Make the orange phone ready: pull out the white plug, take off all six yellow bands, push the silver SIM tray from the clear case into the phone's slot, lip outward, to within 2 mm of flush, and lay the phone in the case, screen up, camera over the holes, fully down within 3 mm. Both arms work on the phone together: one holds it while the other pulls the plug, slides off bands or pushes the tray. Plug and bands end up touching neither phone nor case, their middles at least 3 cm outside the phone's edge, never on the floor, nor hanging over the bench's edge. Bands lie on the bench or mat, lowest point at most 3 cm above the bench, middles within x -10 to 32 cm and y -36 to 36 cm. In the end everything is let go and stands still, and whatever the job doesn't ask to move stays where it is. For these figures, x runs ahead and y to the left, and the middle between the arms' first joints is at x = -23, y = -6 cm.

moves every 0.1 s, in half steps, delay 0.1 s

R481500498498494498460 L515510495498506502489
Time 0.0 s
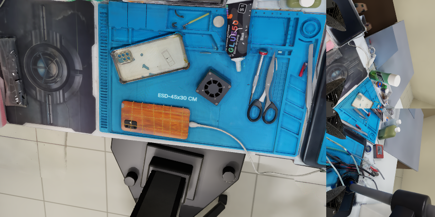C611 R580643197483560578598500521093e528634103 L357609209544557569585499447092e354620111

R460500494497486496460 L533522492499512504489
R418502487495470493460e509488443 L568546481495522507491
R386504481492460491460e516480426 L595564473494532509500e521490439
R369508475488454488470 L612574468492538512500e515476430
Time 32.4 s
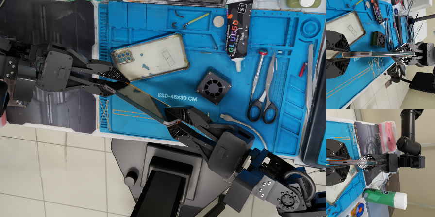C611 R470647200413535534536501593008e560616098 L448663209582548468463501407009e355620152

L457528498500492508491
L449526459501482518491
R505502503 L450526422503472528491
L455520386506470531491
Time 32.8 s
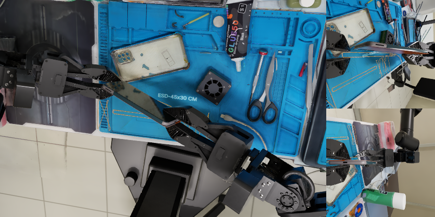C611 R470646200412535534536500593008e560616098 L442667202580556479475499403009e348616142

L460518377507468533491e436436360
L468522400505476526491e466454388
L480522430503484516491
L484526471502492510491
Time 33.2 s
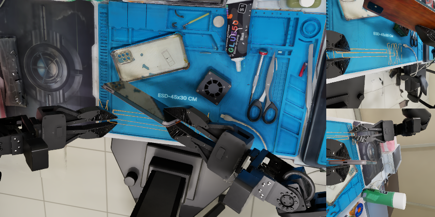C611 R470647200413535534536500593008e560616098 L437671183572570495493500400009e339608123

L492522489
L491516506500498502517
L489512506500498502517
L491506506501498504514
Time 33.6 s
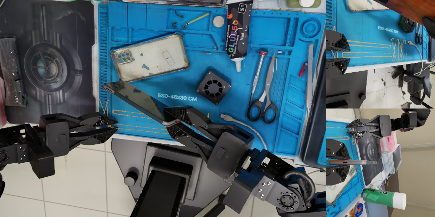C611 R470647200413535534536500593008e560616098 L437673181572570495493500400015e338607119

L489508506501498504506
L491506506
L491506508
L493506505
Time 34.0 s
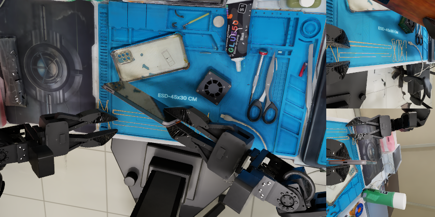C611 R470647200413535534536500593008e560616098 L437673181571570495493500400025e338607119

L494504503
L496502503
L496502503
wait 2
R500500498496502503492 L485490509503506504500
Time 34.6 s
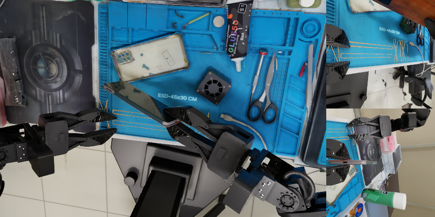C611 R470647200413535534536500593008e560616098 L436673182571570495494500400025e338606120

R499502494491504504492 L472478516503512506500
R497506482475508509492 L464458544508526511500
R493504473462512516492 L462446567511538516500
R492506467450516518492 L487452600516542519500
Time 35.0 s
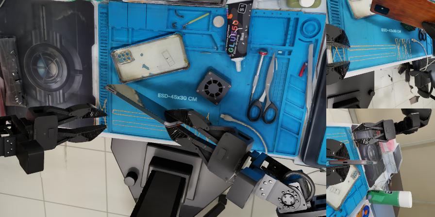C611 R470648197412535533540514591008e559617097 L430668186565575488480502402025e336604128

R494500481470510512492 L506474570510526510500
R494500481470512512492e477514484 L520478580508528511500
R494506469452518517492 L538486590507540517500
R490506461443520523492 L563484616516546517500
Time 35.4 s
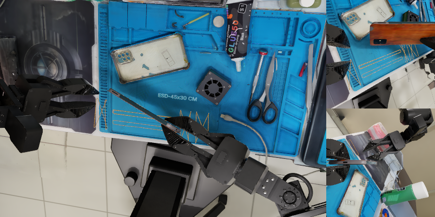C611 R469651190412536531546549574008e554619094 L430663206549584479454504411025e343606154

R493504465445520521492 L598502585514548518500
R495506466445520521492 L618518561512548518500
R497506472451518520492 L634526537509548517500
R497506476457516519492 L631530534512546518500e640484599
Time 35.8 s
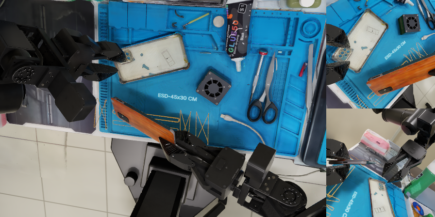C611 R468652183411536528545576546008e546624091 L446666220532591475430504428025e363611176

R499502486474510511492 L604524520509536515500e609470577
R499500494487506507492 L574516516506526511500
R500498498494502503492e518492499 L536510507503514506500
R498496498e522490500 L518502499
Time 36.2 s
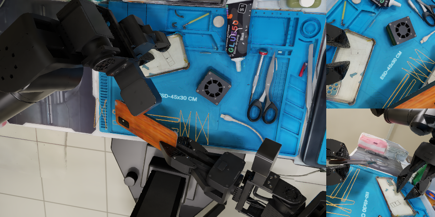C611 R468653181411535529543586530008e539627091 L464671225518595475416501445025e383608189

R499502494 L504498497
R495500495 L504498497
R495498495 L505498495
R498498498 L505498495
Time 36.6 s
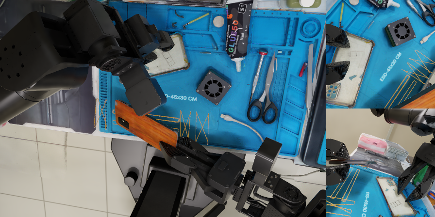C611 R468653181411535528542586529008e542626091 L465671225517595475416501446025e384608190

L504498497
L504498497
L504498497
hold
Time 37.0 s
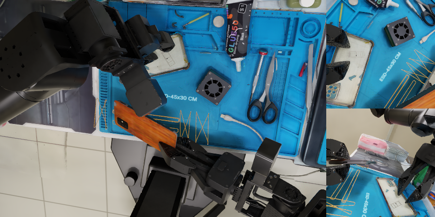C611 R467653181410534528542586529008e542626091 L465671225517595475416501446025e384608190

hold
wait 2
L500504500498500500494
L500508500498500500494
L498516500500498500495
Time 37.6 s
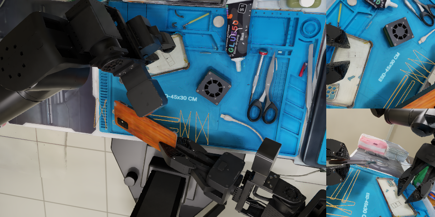C611 R467653181410534528542586529008e542626091 L465671225517595474415500447021e385607190

L500520500e493488507
L498522498e492484512
L489518506
L491512506
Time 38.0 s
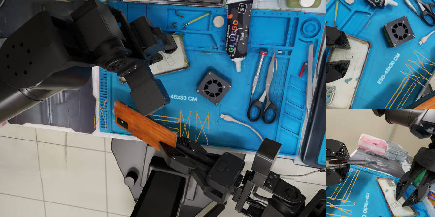C611 R467653181410534528542586529008e542626091 L466674224518595474416501446020e384606191

L494508503
L494506503500500502480
L494506503500500502480e497492507
L494506501500500502487e497492505
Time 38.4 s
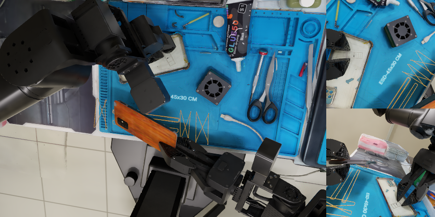C611 R467653181410534528542586529008e542626091 L466675224518595474415501447013e384606192

L492506502500500502487
L492506502500498502487
L492506502
L494506501
